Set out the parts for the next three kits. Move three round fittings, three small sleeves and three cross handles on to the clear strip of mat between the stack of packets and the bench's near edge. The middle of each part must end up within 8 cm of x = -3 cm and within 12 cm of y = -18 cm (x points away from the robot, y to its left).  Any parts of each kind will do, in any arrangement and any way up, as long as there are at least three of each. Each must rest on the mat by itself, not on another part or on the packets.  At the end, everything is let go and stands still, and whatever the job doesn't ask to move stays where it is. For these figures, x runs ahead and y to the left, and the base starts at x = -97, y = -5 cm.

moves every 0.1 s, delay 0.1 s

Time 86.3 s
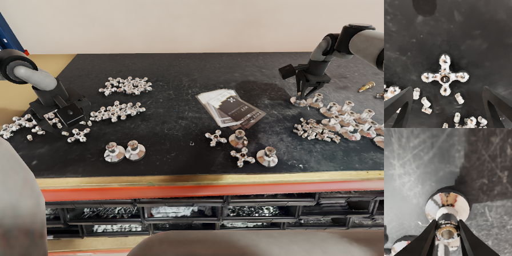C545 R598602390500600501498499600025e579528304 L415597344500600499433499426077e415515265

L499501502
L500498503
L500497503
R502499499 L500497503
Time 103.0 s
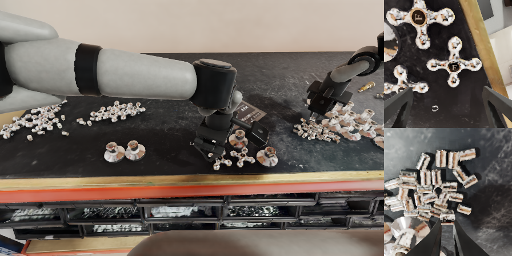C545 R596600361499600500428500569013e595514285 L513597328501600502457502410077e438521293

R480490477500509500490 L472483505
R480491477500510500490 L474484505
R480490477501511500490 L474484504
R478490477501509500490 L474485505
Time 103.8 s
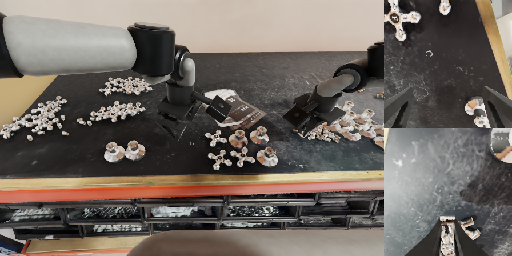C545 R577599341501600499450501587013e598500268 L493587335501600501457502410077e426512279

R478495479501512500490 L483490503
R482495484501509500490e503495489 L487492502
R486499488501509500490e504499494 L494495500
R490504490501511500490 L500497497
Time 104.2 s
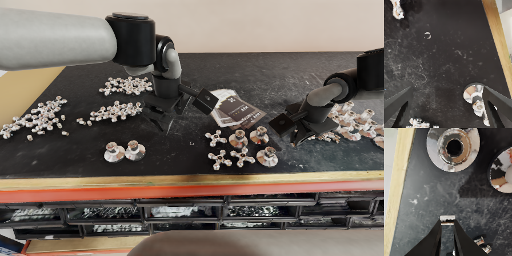C545 R570598333501600501463500593013e599498264 L486584337501600502458502409077e424511275

R488509487499509501490 L501497497
R493510491499507501490 L501497497
R496509497500505501490 L501497497
R497509497499504501490 L501497497
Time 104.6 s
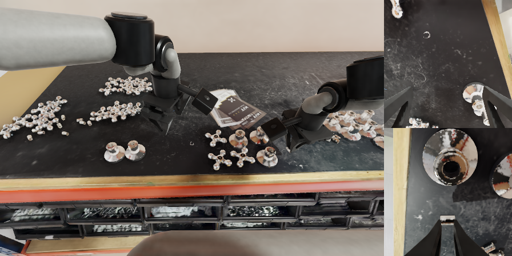C545 R567602330501600502475499597013e599499264 L486584336501600501458501409077e424511275

R497508497499504501490 L501498498
R497504498 L500498499
R497504499
R497505499
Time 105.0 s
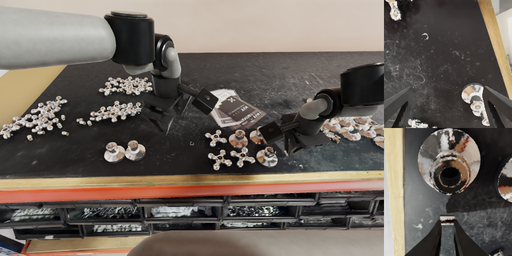C545 R567605330501600501479499598013e599500266 L487584336501600500457500410077e424511275

R498504499
R500502500
R500501501
R500500500500501500514
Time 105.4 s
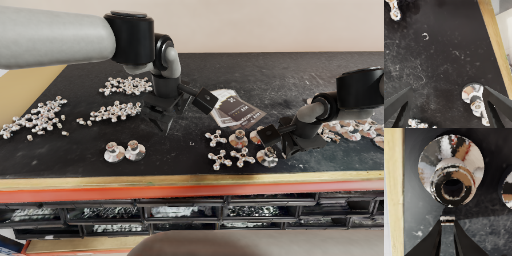C545 R566607329500600501478499598013e599501267 L487584336501600500457500410077e424511275

R500499501500501500513
R500499501500501500510
hold
R500498500
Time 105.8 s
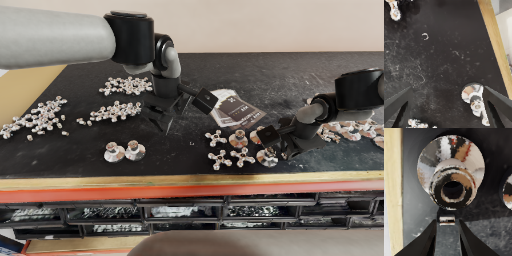C545 R566608329500600501479499598024e599501268 L487584336501600500457500410077e424511275

R500498500
R500498501
R501498501
R501498501
R501498501
R500498501
R500498500
R500498500
R500498500
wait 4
R500489500
R500479500
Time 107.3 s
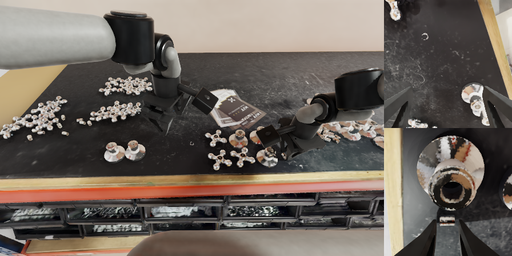C545 R566607329500600501479499598024e599501268 L487584336501600500457500410077e424511275

R504471506500508500500
R505469510500516500500
R509476518500519500500
R514483523500519500500
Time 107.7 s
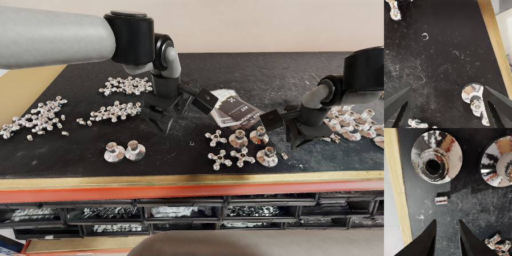C545 R567598332500600501494499600024e598498265 L487584336501600500457500410077e424511275

R517491526500519500500
R513499522498518500500
R514502523498518500500
R513502523499516501500
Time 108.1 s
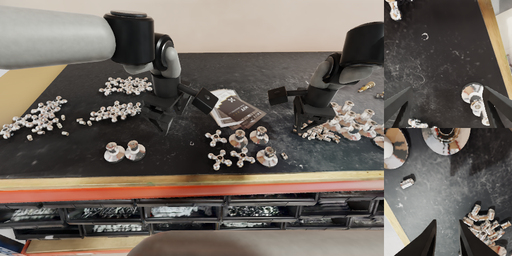C545 R574594343501600501523499597024e597499270 L487584336501600500457500410077e424511275

R508502515500510501500
R505504511500508500500
R505505512500509500500
R506504514500509500500
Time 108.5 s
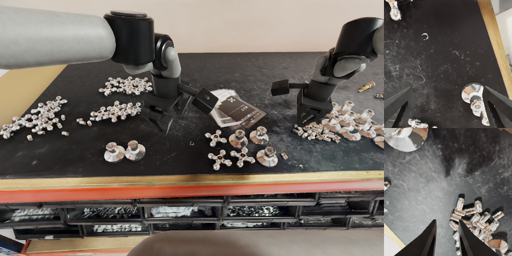C545 R578595349500600501538499592024e596502275 L487584336501600500457500410077e424511275

R505504510499507500500
R502503505500503500500
R499504502e504505503
R499506501
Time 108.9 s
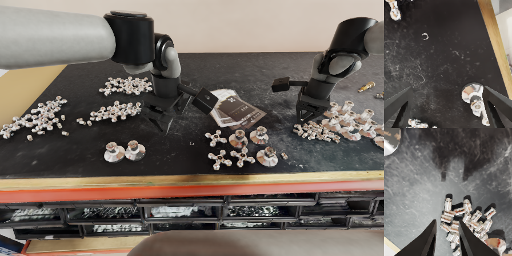C545 R580597353500600500546499589024e595505279 L487584336501600500457500410077e424511275

R501508499
R502508499
R501507500
R501505500
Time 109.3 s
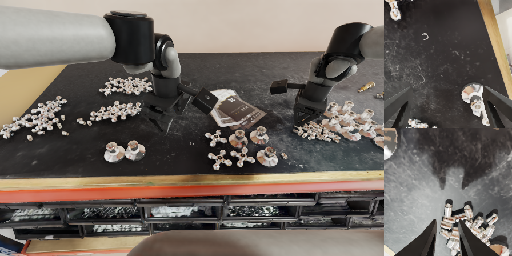C545 R580599353500600500546500589024e596507280 L487584336501600500457500410077e424511275

hold
hold
hold
hold
hold
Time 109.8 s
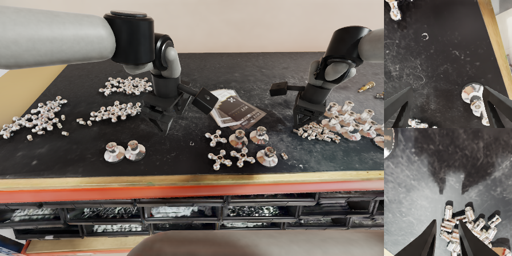C545 R580601353500600500546500589024e596507280 L487584336501600500457500410077e424511275

hold
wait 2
R498504500500497500500
R497509500500495500500
R497507500499496500500
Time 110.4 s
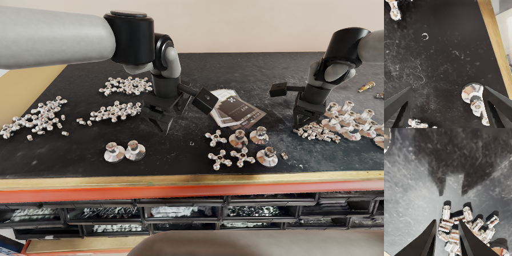C545 R580602353501600501545499590024e596508280 L487584336501600500457500410077e424511275

R498507499
R497506501500498501500
R499507500
R501505501500498500500
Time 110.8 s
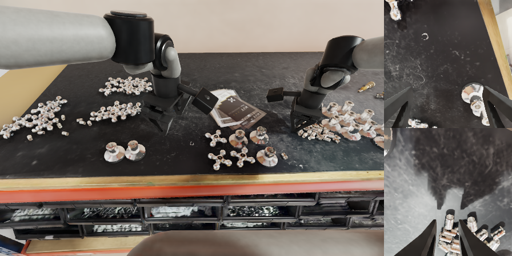C545 R579605353500600500541500591024e596509281 L487584336501600500457500410077e424511275

R501504501
R500504501
R500504500
R500503501
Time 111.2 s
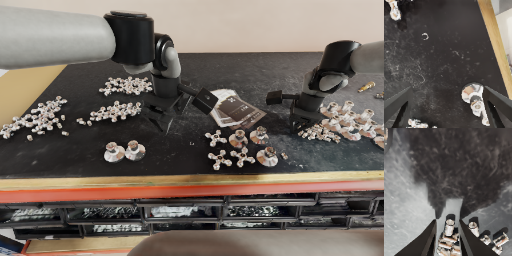C545 R579607353501600500540500592024e596510282 L487584336501600500457500410077e424511275

R501501501500500500475
R501499501500500500475
R501498502500500500490
R500499502500500500492
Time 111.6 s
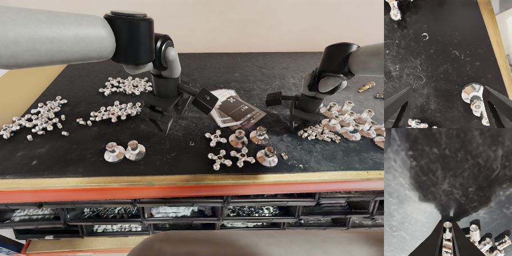C545 R579608352501600500540500592009e596511282 L487584336501600500457500410077e424511275

R500499501500500500492
R500499500500500501492
hold
hold
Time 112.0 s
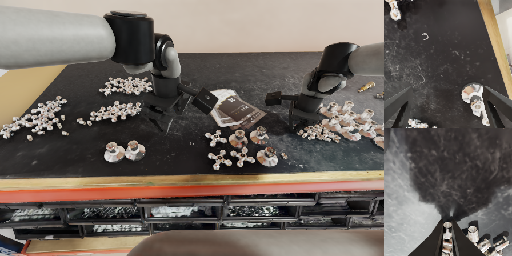C545 R579608353500600500540500592009e596511282 L487584336501600500457500410077e424511275

hold
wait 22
R500487500
R500476500
R490468493501501499492
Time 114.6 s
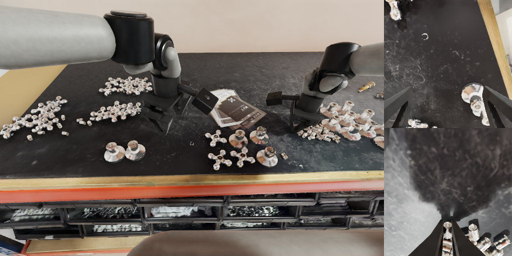C545 R580607353500600499540501592009e596510282 L487584336501600500457500410077e424511275

R479467487
R470480480501500500492
R472491478501502500492
R479496481
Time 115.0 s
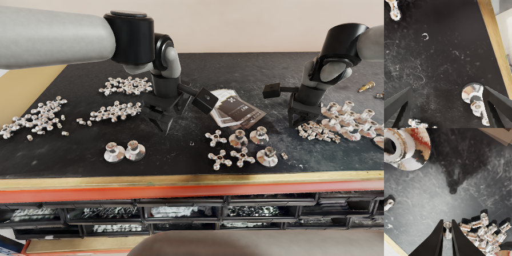C545 R572598347500600501542499591009e596505278 L487584336501600500457500410077e424511275

R482501484
R485505486501501499492
R484505487
R489508491499501500492
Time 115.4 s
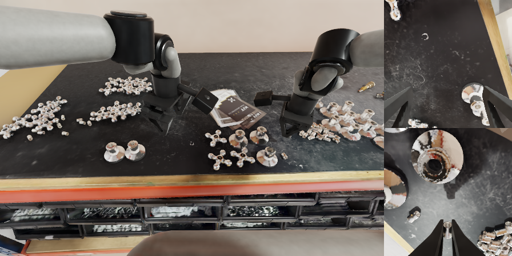C545 R566600340501600501544499590009e597505277 L487584336501600500457500410077e424511275

R493508496
R494508498
R495507498
R495504499e502506503
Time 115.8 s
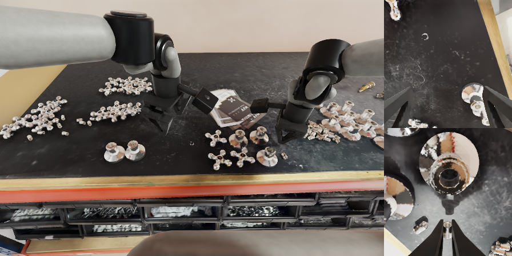C545 R564605339500600500545500589009e597508279 L487584336501600500457500410077e424511275

R496503499
R498504499
R500503499
R499502500
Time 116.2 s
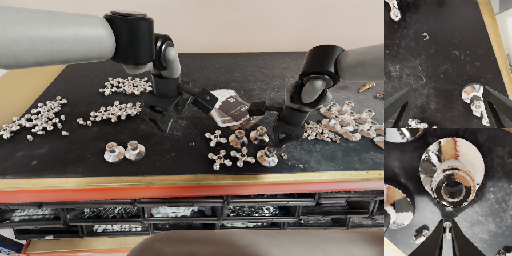C545 R563607338499600500545501589009e598510280 L487584336501600500457500410077e424511275

R499501501
R499499501501500499517
R499498501501500499517
R498498500500499499513
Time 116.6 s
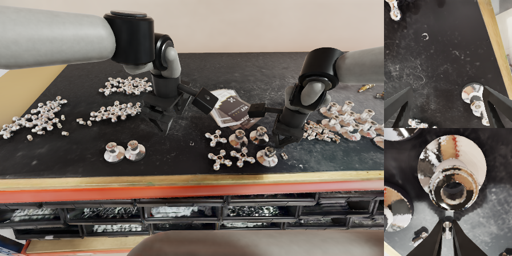C545 R563608338500600500546500589017e598511281 L487584336501600500457500410077e424511275

R498497500
R498497500
R499497500
R499497500
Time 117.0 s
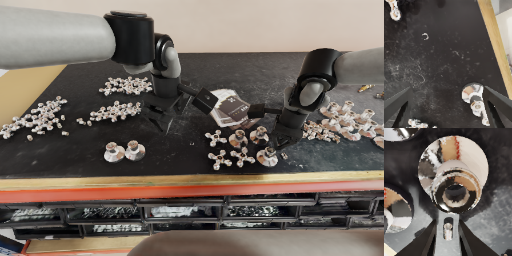C545 R563608338500600500545500589024e598511281 L487584336501600500457500410077e424511275

R499498500
R500498501
R500498501
R499498500
R500498500
R501498500
R500498501
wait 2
R500489500
R500479500
R505470505501507500500
R511467511501514500500
R519476518500515501500
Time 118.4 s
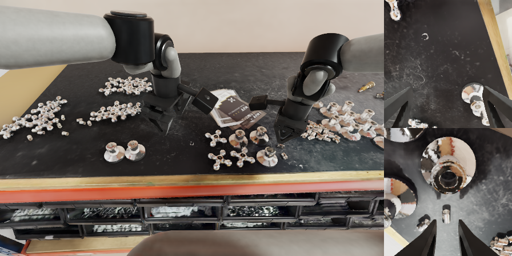C545 R563600339501600500550500587024e597508279 L487584336501600500457500410077e424511275

R527486524500513500500
R525493521499512501500
R522497523500511501500
R523500524499511501500
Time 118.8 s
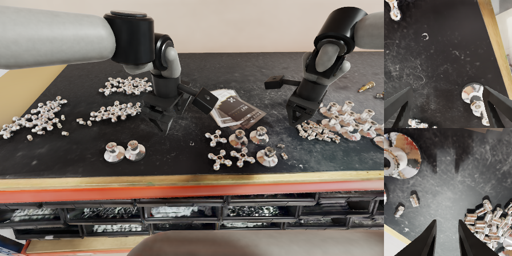C545 R573594349501600502565498576024e596507280 L487584336501600500457500410077e424511275

R525503522498511500500
R523503522499512500500
R520503522499512501500
R516504516499510501500
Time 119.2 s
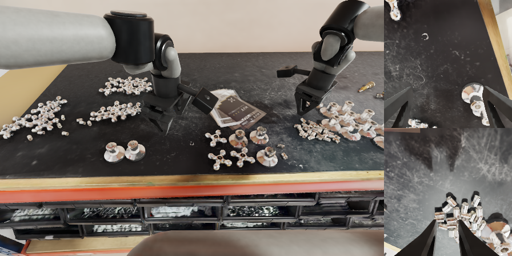C545 R584593360501600502577498564024e594510285 L487584336501600500457500410077e424511275

R512507511499509501500
R509508510499508501500
R510508509499507501500
R507507506499506501500
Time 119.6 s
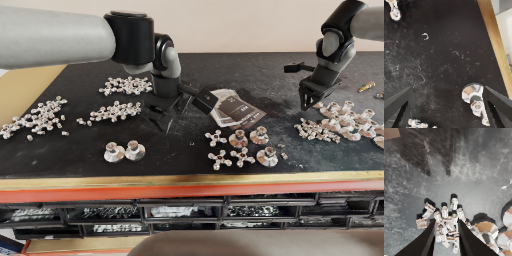C545 R589595365501600502584498554024e591513290 L487584336501600500457500410077e424511275

R504504503499504501500
R501506501
R500508499
R500510499
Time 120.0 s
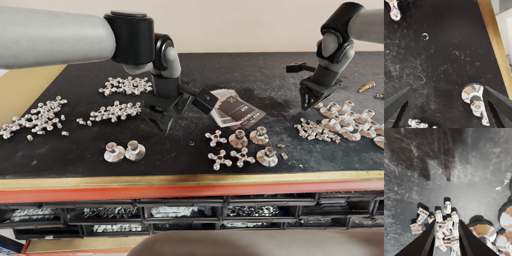C545 R591597367501600501586499551024e590515292 L487584336501600500457500410077e424511275

R500510500
R500509500
R500506500
R499504501
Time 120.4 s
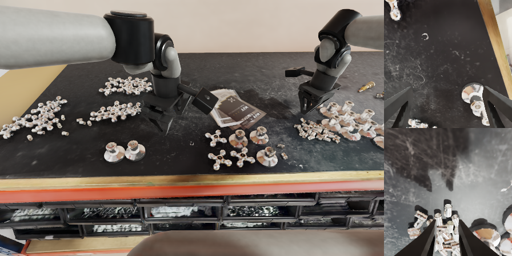C545 R591600366501600500586499550024e590517292 L487584336501600500457500410077e424511275

R499502501
hold
hold
hold
hold
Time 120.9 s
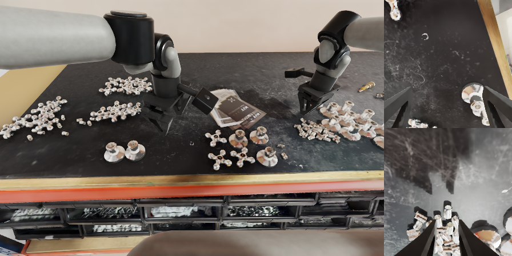C545 R591600366501600500586499550024e590517293 L487584336501600500457500410077e424511275

hold
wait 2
R500504501500503500500
R501509502500505500500
R500509500499503500500
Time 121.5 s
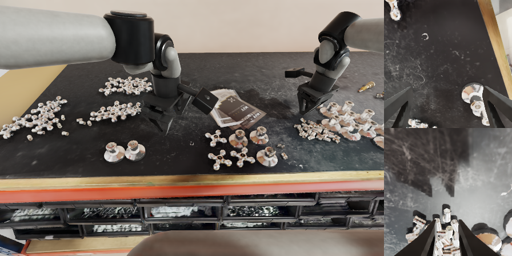C545 R591602367500600502588499548024e590518293 L487584336501600500457500410077e424511275

R499508497
R499506498499502499500
R499506499
R499507498
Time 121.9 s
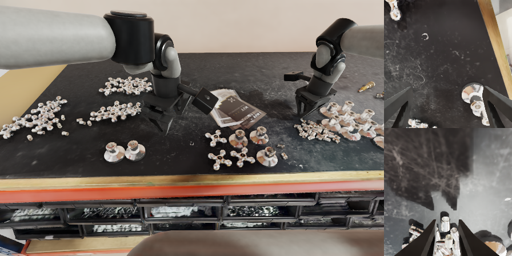C545 R591605368501600501589499546024e590521294 L487584336501600500457500410077e424511275

R499506498
R499505499
R498503499
R498502499
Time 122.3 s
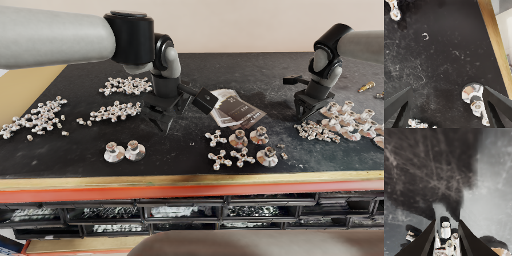C545 R592608367501600500589499545024e589522295 L487584336501600500457500410077e424511275

R499500499499501500476
R499499500499501500476
R499499499500500500490
R498499499500499500492
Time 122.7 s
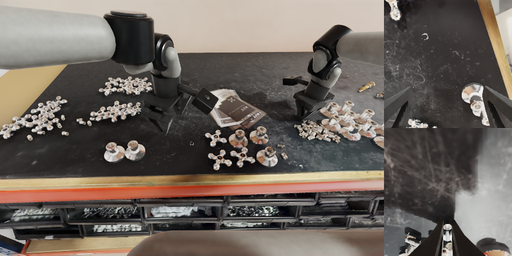C545 R592608367501600500590499544009e589523295 L487584336501600500457500410077e424511275

R499499498499500500492
R499499499499500500492
R499499499
hold
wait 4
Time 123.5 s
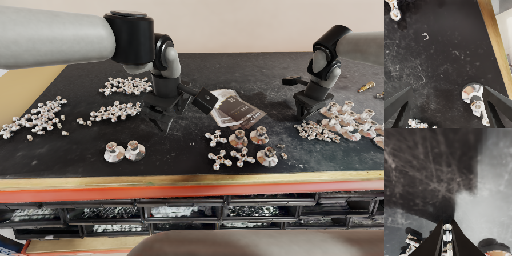C545 R591609367501600500590499545009e589523295 L487584336501600500457500410077e424511275

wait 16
R500498500
hold
hold
R500487500
R500475500
R489468495501492500492
R481467490502485500492
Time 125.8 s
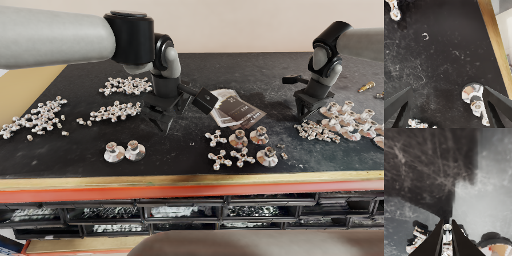C545 R590605366500600499589500546009e589521294 L487584336501600500457500410077e424511275

R474480484501484500492
R473489484501487500492
R472494483501488500492
R472495483502487501492
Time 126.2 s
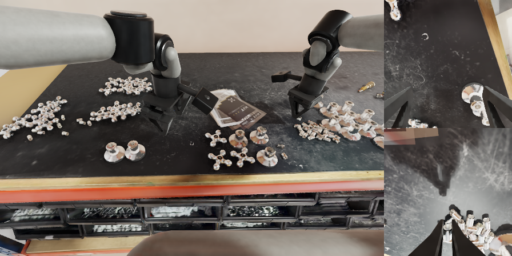C545 R579599359501600498577500563009e592514289 L487584336501600500457500410077e424511275

R472495484502486501492
R478495487501488500492
R480500490501488500492
R482503492502487500492
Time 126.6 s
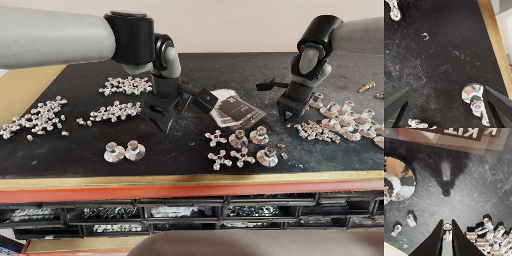C545 R568599352501600498565501576009e593511286 L487584336501600500457500410077e424511275

R485505492502488500492
R492506496501490500492
R498507500501492500492
R499507500501493500492
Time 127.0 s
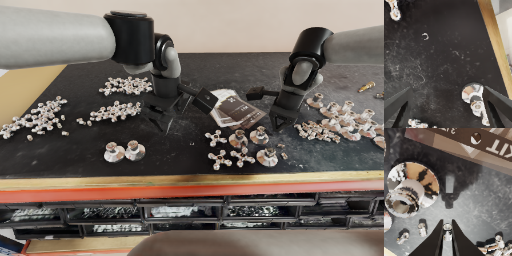C545 R563603349501600499552500585009e593511286 L487584336501600500457500410077e424511275

R497506500501494501492
R496504499500495501492
R498504499
R498506499
